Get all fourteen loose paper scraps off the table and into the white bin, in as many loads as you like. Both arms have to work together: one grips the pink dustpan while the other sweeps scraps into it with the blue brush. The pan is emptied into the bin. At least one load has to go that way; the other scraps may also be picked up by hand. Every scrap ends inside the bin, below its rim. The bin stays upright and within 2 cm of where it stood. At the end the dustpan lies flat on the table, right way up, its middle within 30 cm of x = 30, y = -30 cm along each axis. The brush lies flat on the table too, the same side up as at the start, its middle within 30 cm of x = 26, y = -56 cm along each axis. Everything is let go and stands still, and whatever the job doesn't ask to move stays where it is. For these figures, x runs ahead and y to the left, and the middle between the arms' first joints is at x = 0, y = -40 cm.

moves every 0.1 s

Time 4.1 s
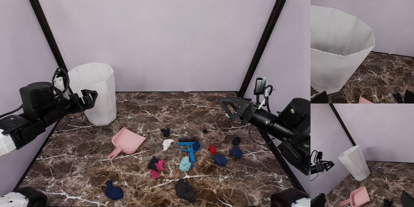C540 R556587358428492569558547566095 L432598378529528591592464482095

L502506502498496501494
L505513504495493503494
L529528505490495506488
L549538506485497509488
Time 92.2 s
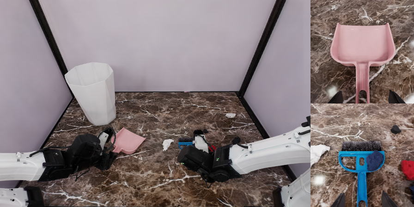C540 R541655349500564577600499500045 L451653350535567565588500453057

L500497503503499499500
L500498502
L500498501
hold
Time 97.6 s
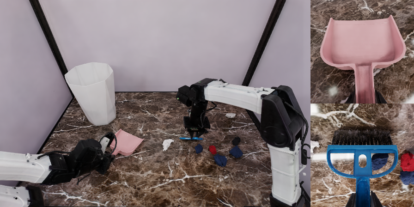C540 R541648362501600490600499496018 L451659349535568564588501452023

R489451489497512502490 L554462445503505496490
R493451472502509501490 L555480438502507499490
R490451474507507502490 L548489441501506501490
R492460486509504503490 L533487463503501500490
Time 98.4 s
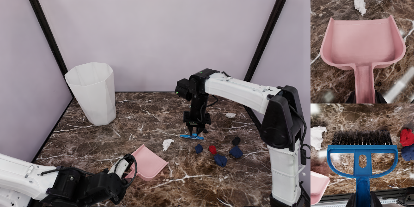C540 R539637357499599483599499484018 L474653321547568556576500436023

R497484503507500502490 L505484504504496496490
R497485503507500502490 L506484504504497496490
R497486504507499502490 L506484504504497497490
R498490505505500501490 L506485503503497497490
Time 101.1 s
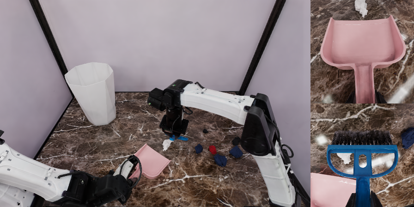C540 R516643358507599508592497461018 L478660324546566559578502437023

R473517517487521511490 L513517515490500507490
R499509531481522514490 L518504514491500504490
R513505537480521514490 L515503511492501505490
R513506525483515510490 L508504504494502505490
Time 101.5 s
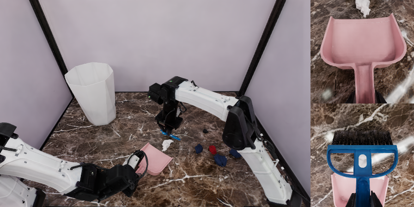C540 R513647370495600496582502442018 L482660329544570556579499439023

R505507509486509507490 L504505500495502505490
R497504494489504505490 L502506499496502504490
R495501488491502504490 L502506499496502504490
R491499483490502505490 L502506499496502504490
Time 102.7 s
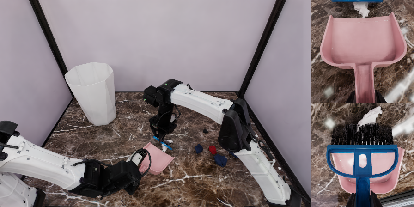C540 R501647357484597482577501436018 L483660330542573555579501439023

R463492439491498504490 L498505497
R473492454493499504490 L498505498
R482492471495501503490 L498504498
R489493483496502503490 L498503498
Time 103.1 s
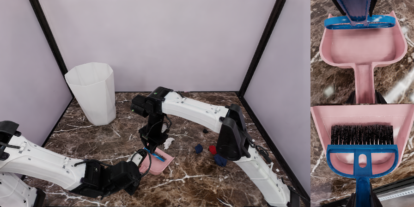C540 R493647345484596478579499439018 L483661330542573554579501438023

R492493489497502503490 L498503498
R497495492499501501490 L498502498
R500496495500500500490 L498502498
R506496501507498495490 L505494503502499496490
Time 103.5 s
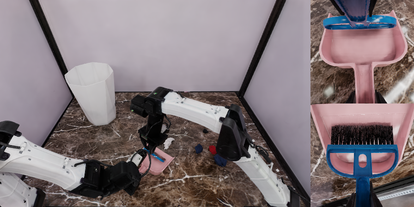C540 R493647344483596478578499438018 L483661330542573554579501438023

R512497507513496491490 L511486507504498492490
R517494513522493486490 L510485506509497488490
R521493519529491483490 L509484504514497484490
R523492519531489481490 L501493498516499486490
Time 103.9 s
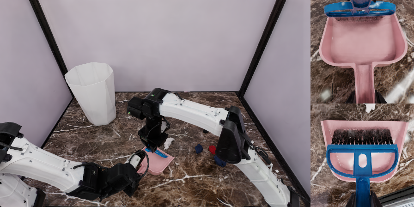C540 R496647347495600495581501442018 L482662329546569556578498438023

R523489516530488481490 L495501494516499490490
R522489509524490484490 L496499497513499493490
R521489505518491487490 L498496501509497496490
R517486504512494492490 L499495503506497498490
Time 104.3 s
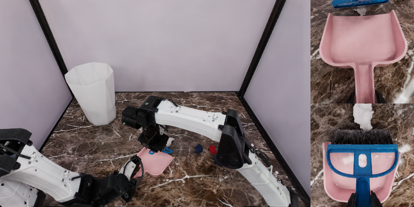C540 R500648348510599513586498449018 L481663327551560561577498437023

R511483506509496497490 L499495503505497500490
R507483505507497499490 L499494503505497500490
R506485503505497500490 L499494504505497500490
R505486502505498500490 L499495503504498500490
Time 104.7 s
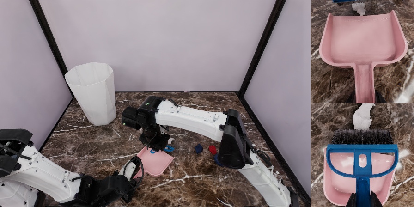C540 R501647349512598517587498450018 L481664327551560561577499437023

R505487501504498500490 L499495504503498499490
R503487502504498501490 L499494505503498499490
R501490501503498501490 L499494505503497499490
R500497500 L499494504503498499490
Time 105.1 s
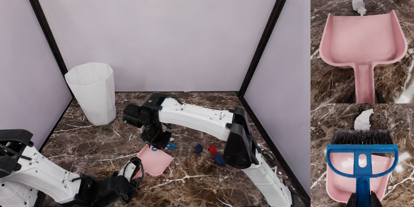C540 R502643350511597521588501452018 L481664327550560562578500437023

R500502500 L500495504502498499490
R500505499 L501495503
R500504500 L502495502
R500504500 L503495502
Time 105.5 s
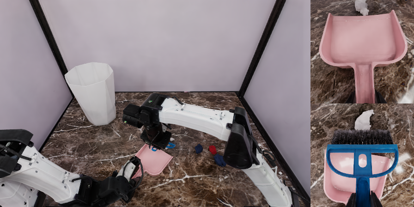C540 R502643350511597522588501452018 L480664328549559564578501438023

R499503500 L503495501
R499503500 L503496501
R500503500 L503496501
R500503500 L503496501
R499503500 L503496501
R500503500 L503496500
R500503500 L503496500
R500503500 L504496500
R500503500 L503497500
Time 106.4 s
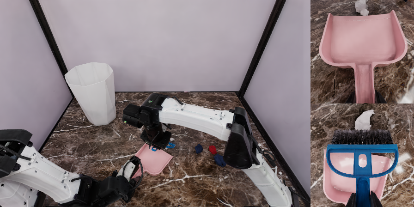C540 R502643350511597522588501452018 L480663328550559564578501438023

R500503500 L503498500
R500503500 L503498500
R500502500 L503498500
R500502499 L503498500
L503498500
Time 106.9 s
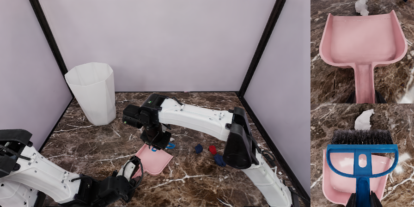C540 R502644350511597521588500452018 L481663328550559564578501438023

L502498500
hold
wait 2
R501498498492503505490 L501505493497513505490
R502497496485505509490 L501510486494525510490
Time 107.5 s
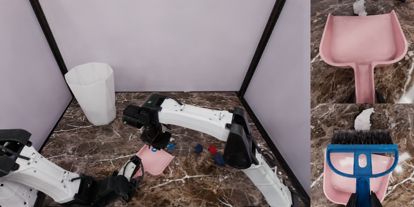C540 R502644349510598519588500452018 L482662327552559562576501435023

R515489509476513516490 L487508498491527512490
R530481523471520520490 L468510511489524514490
R540471546473526525490 L468513518488517516490
R540460559477528530490 L480515514487513516490
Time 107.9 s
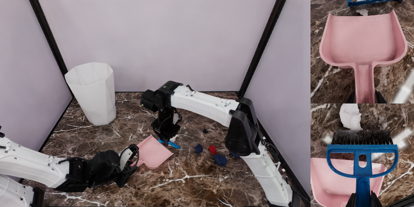C540 R512644359497600494575498433018 L477658337556565552567501426023

R532471550484523527490 L496519500487512515490
R522486537488517522490 L506516495488510511490
R509502513492508515490 L503517492491507508490
R498512495494501510490 L496520492492504508490
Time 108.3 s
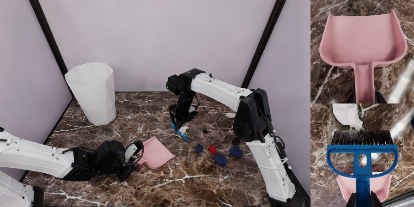C540 R522645372480597484559498419018 L479658338555571544562501421023

R495511489496499507490 L493519491493503506490
R496503493499499505490 L495516493494502505490
R498499496500499504490 L496513494495502504490
R499497497 L496513495495502504490
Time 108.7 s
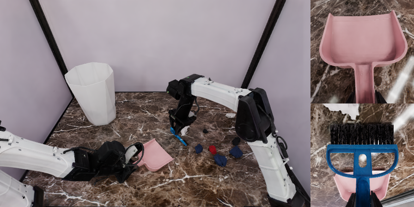C540 R521649370477595481559498419018 L478660337553574542561501421023

R499495497 L497511496496501503490
R500493498 L498507497497501502490
R500493498 L497507496497501502490
R500493498 L496507495497501502490
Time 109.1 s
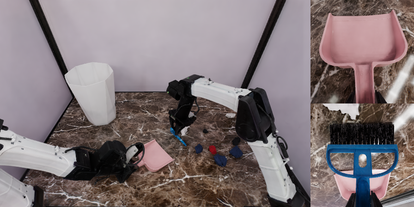C540 R521649370477595481559498419018 L478660337553574541560500420023

R500493498 L496507495498501502490
R500494499 L496507495498500502490
R499495499 L496507495498500502490
R499497499 L496507495
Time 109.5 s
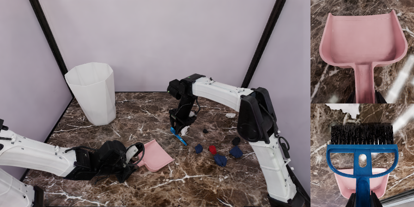C540 R522648370476595482560500420018 L478660337553574541560500420023

L496506495
L496506496
L496506496
L496506497
L496506496
L496505497
L496505497
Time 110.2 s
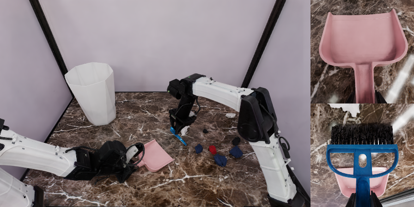C540 R521647370476595482560500420018 L478661337553575541560500420023

L496505497
L496504498
L496504498
L497503498
L498503499
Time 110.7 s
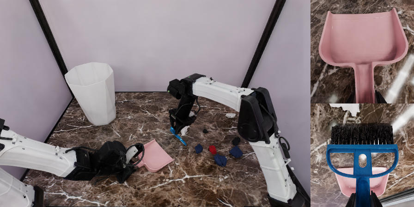C540 R521647370475595482560500420018 L478661337553575540561500420023

L498502499
hold
hold
hold
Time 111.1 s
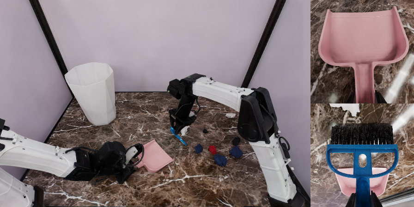C540 R521647370475595481560500420018 L478662337553575540561500420023

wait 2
R504494495498501498490 L502497502501500498490
R507487490497501497490 L504494503503500496490
R506469489498500499490 L504495503504500495490
R503452491501500501490 L503495503505500494490
